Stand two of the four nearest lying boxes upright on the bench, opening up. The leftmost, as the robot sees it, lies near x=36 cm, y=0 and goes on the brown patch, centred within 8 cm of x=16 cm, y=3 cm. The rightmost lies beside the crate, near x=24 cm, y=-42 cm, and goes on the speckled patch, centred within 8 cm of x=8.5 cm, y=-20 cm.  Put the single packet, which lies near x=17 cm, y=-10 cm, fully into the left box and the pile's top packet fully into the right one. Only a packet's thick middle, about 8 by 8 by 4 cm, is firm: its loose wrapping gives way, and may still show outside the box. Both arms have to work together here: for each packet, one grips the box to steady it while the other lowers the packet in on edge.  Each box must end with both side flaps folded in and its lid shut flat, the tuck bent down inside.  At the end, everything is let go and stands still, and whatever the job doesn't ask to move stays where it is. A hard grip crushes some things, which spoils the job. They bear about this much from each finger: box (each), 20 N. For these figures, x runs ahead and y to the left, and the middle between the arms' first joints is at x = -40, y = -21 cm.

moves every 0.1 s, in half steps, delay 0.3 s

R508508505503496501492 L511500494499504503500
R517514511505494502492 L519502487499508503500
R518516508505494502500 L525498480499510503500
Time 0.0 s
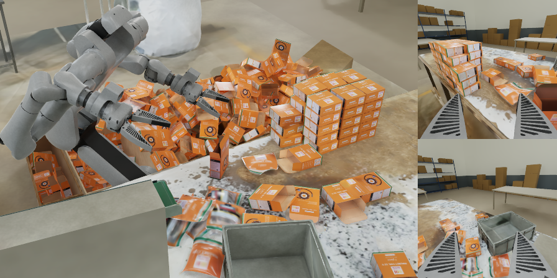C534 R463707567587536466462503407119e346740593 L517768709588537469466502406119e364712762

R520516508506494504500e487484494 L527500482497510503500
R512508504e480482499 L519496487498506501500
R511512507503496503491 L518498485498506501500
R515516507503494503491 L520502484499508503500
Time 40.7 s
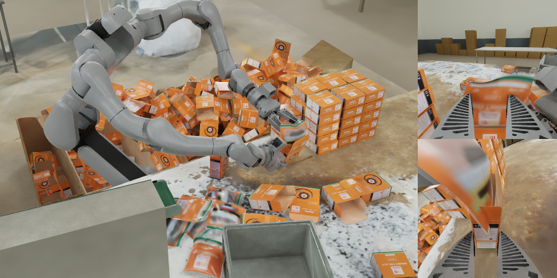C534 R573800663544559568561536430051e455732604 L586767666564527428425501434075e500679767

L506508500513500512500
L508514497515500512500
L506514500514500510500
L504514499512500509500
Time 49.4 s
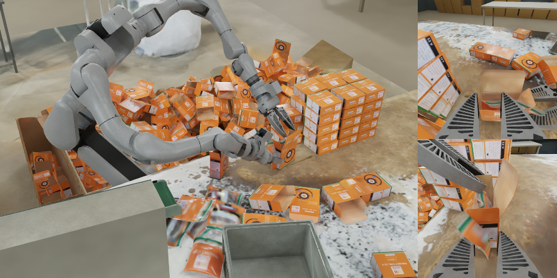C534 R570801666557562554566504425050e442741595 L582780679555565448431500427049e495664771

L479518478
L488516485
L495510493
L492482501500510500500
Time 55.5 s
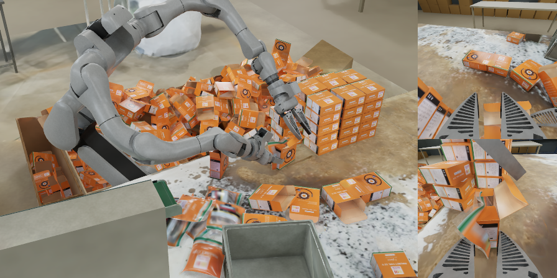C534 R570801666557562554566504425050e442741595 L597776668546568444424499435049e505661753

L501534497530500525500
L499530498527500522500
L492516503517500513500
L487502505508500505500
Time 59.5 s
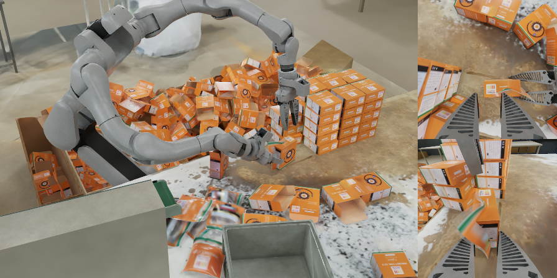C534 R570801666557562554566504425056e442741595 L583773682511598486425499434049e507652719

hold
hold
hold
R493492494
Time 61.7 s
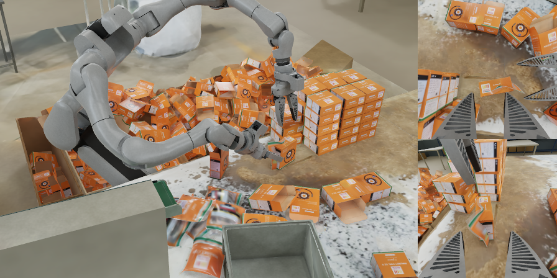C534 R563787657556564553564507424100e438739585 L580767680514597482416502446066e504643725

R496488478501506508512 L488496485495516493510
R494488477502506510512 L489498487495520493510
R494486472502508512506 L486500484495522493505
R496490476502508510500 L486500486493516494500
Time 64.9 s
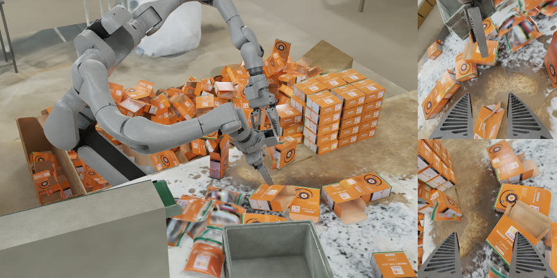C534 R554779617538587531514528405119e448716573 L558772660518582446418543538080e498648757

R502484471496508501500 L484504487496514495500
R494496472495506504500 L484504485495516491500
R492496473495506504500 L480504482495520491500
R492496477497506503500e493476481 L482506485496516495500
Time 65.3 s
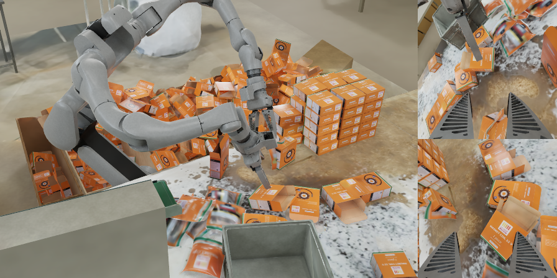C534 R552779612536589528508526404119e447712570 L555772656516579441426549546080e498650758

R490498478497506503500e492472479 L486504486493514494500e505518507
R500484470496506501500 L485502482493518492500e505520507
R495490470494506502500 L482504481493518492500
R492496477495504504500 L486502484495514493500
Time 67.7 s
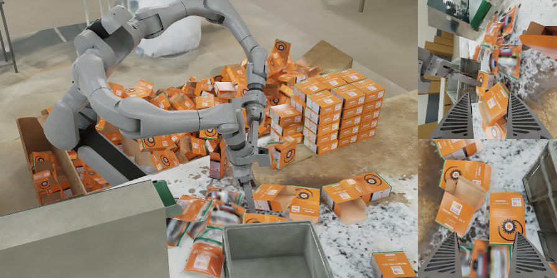C534 R540784583523597502490505401119e444698562 L540770632490556418490582557080e509665746

R490502484498500505500e501478496 L483504483495514498500
R489502481e503476497 L485502482494512496500
R503488486498502501500 L486502484494512496500e505520485
R500494487 L486502486495510498500
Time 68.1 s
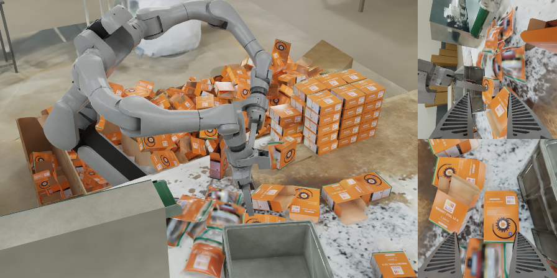C534 R537786579519598500489502401119e444697562 L537769627483551416500585552080e511669741

R494498489499502503500 L488506490496510499500
R492500490 L488502490496510499500
R493500494 L490502491497506499500
R495500493499500503500e504480501 L491502493497506499500
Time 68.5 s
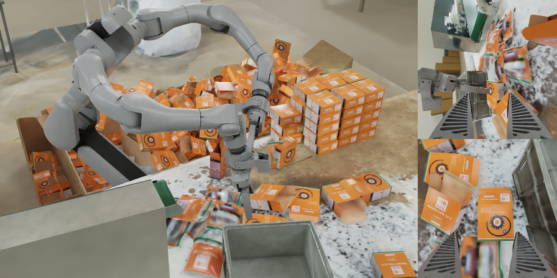C534 R536786576518598498488500401119e445694562 L535769624478548415507588548080e512672737

R495500491e507478502 L493500492497506499500
R507486495 L491502493497506499500
R501492496501500502500 L491502493497506499500
R498498494 L493500492497504499500
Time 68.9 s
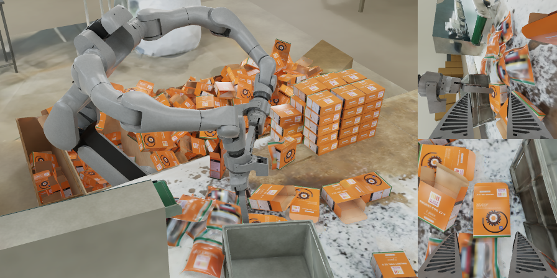C534 R534788574515599497488499401119e445693562 L534768622475546415511589545080e512674734

R499498496 L493500494497504499500
R496498495 L493500494
R495500493 L496502495498504501500
R495500493e502482499 L496500495
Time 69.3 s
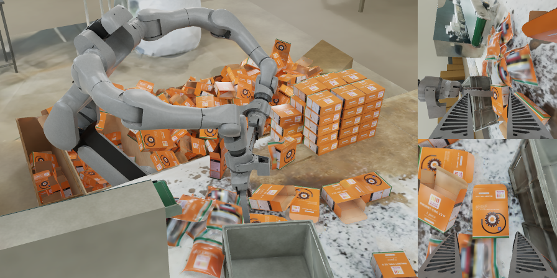C534 R534787573515599497487499401119e446692562 L533768620473545415513590542080e513675732

R496500495499500503500e504478501 L494502496500504500500
R509488497 L492502496499504498500
R506490500 L493502494497504499500
R499496498 L495500493
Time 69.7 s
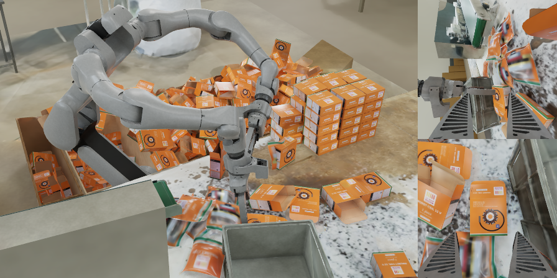C534 R533788571513599497487498401119e445691562 L533768619471543415515590541080e513676730

R499498496 L496500495500504500500
R496498495499500503500 L494500496498504501500
R497498492e505484502 L494500496498504501500
R496498495e503482501 L494504496499504498500
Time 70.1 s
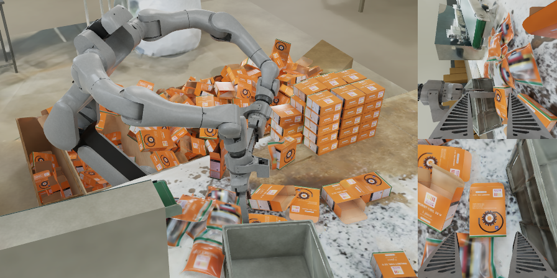C534 R534787571514599497487498401119e446689562 L532768618470543415517590539080e513677729

R507490502 L494502496
R504492505
R501496504
R501496504
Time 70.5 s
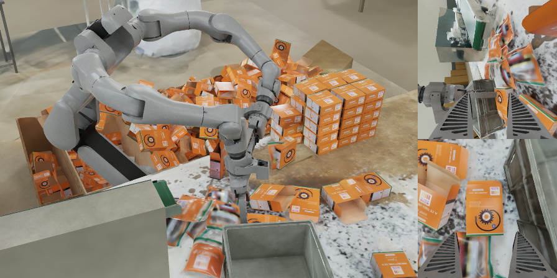C534 R533788569512599495487497401119e446687562 L532768618468542415518591538080e513678727

R501496504
R501496504
R501498504
hold
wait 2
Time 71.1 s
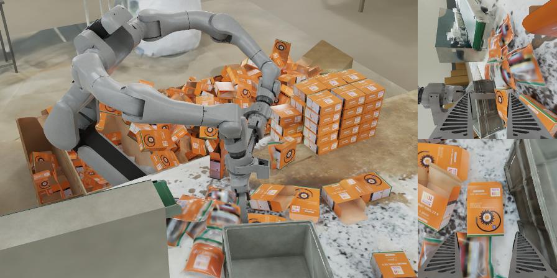C534 R533787569513599496487497401119e446687562 L531768617468542415518591538080e513678727

hold
R500512500
R503524501
R503534497
R502532495
R501532497
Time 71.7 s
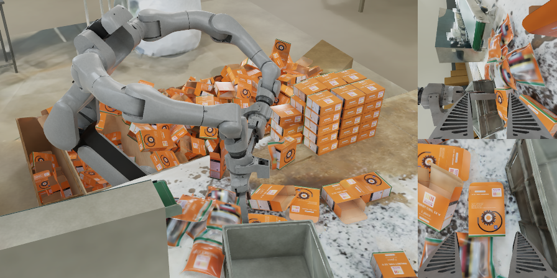C534 R533788570513599497487498401119e447687562 L531768617468542415519591538080e513678727

R503534497
R503534497
R501524496
R501526496
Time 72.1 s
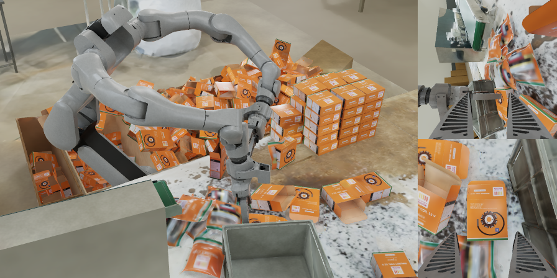C534 R534793571513599497487498401119e448690563 L531768617468542415519591538080e513678727

R502530493
R501530496
R501526496
R501520496
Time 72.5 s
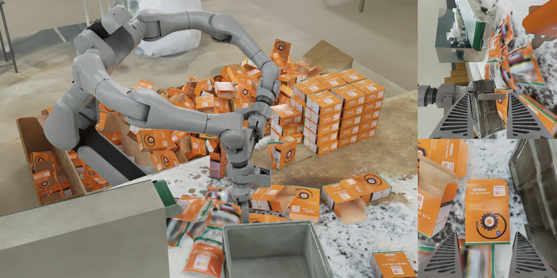C534 R535798571513599497487498401119e449693565 L531768617468542415519591538080e513678727

R498516494
R498510494498500501495
R498508494498500501495
R498506494498498501495
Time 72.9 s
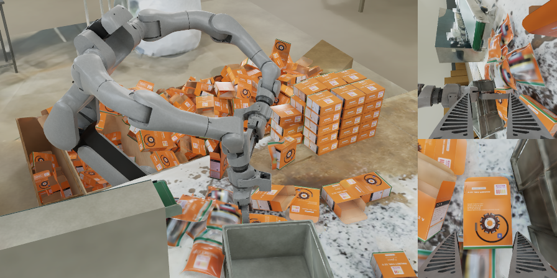C534 R536801571513599497487498401119e449694566 L531768617468542415519591538080e513678727

R498506494498498501495
R496506495498500501495
R496506495498500501495
R497504499
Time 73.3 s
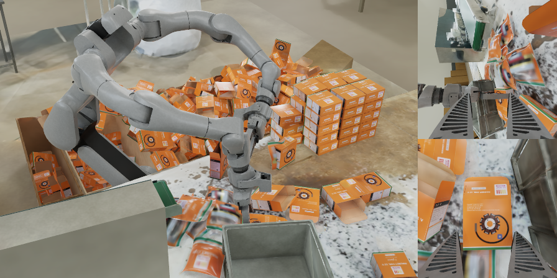C534 R536802571513599497487498401111e450695566 L531768617468542415519591538080e513678727

hold
hold
hold
hold
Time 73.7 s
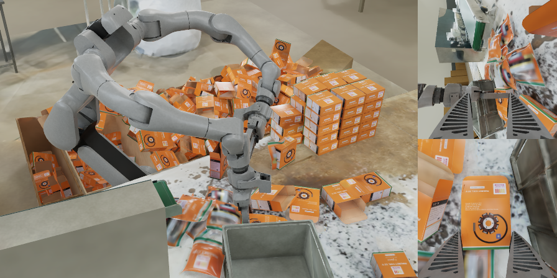C534 R535803570512599496487498401105e450695566 L531768617468542415519591538080e513678727

R500500500500500500495
R500500500500500500495
R500500500500500500495
R500500500500500500507
hold
R495492493
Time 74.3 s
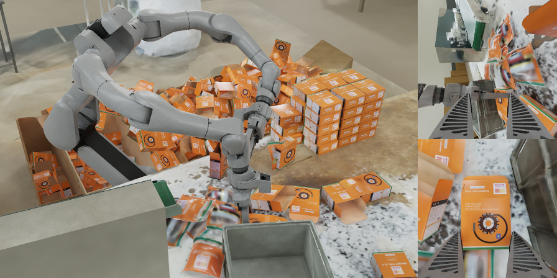C534 R535803570513599496487498401104e449695566 L531768617468542415519591538080e513678727

R493482488
R492474484e494474489
R496468484e497472491
R507460491
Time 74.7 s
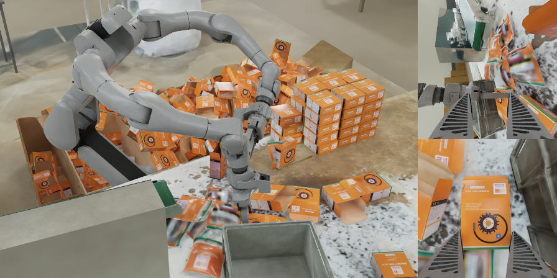C534 R535802569513599496487498401104e449695565 L531768617468542415519591538080e513678727

R504464492
R501474496
R498472494501498497500
R495468493501494497500
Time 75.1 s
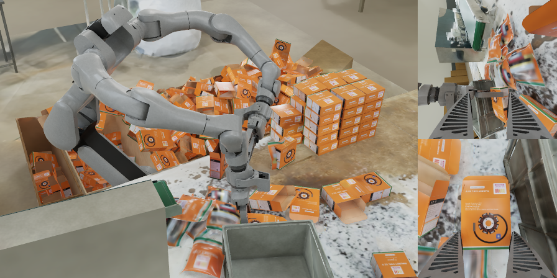C534 R534798566512599495487497401104e448691564 L531768617468542415519591538080e513678727

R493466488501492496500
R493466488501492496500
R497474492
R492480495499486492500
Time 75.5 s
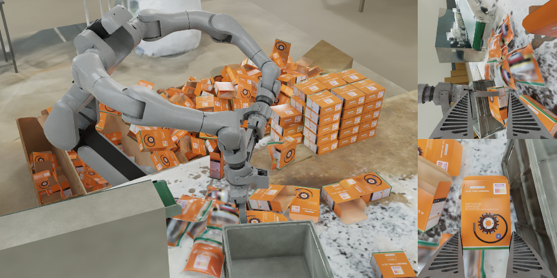C534 R532794564513599496490497401104e445689562 L531768617468542415519591538080e513678727

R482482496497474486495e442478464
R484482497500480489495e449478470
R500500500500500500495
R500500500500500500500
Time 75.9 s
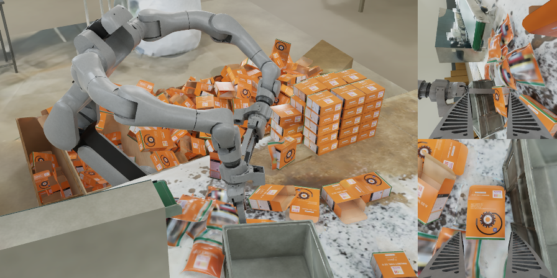C534 R530791563518598497500497400099e441686558 L531768617468542415518591538080e513678727

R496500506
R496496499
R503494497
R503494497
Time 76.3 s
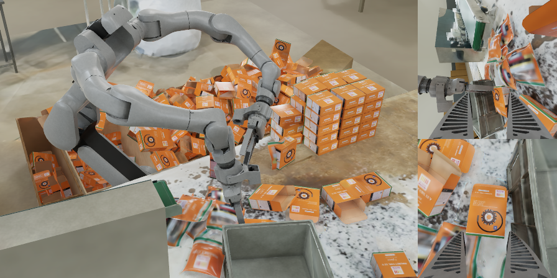C534 R528790563520598498505497400093e436685555 L531768617468542415518591538080e513678727

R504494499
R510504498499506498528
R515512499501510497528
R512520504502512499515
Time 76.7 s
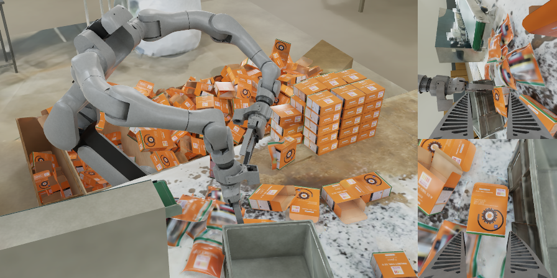C534 R528790563520598498505497400093e436685555 L531768617468542415518591538080e513678727

R506514504502508499500
R504512505502504499500
R506514504502506499500
R507516506502508499500
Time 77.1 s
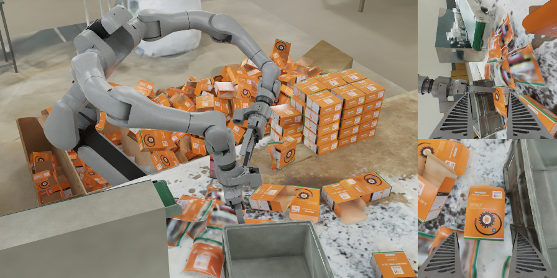C534 R530792562521598496499496400119e436686555 L531768617468542415518591538080e513678727

R507516506502506499500
R507512506
R505510507
R503510508
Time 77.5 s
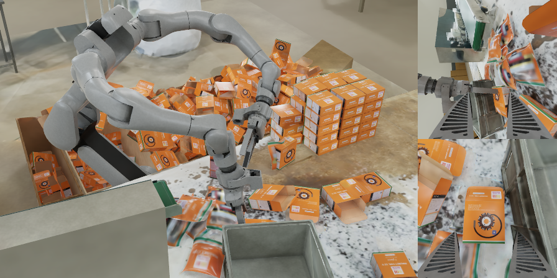C534 R531795562522597496495496400119e437687556 L531768617468542415518591538080e513678727

R502510506
R503510503
R503510503
R503510501
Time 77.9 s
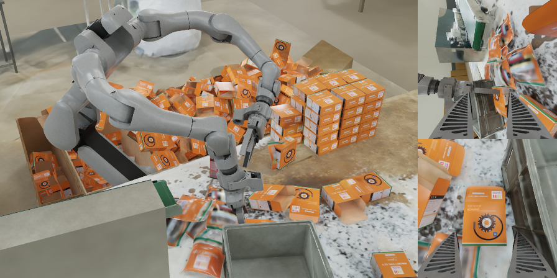C534 R532796562522597496495497400119e438688556 L531768617468542415518591538080e513678727

R503508501
R503506501
R501506502
R500508500
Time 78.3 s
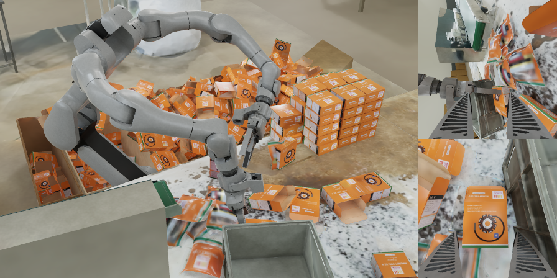C534 R533798563522597496494497400119e438689557 L531768617468542415518591538080e513678727

R502508499
R503508501
R501508502
R500506500
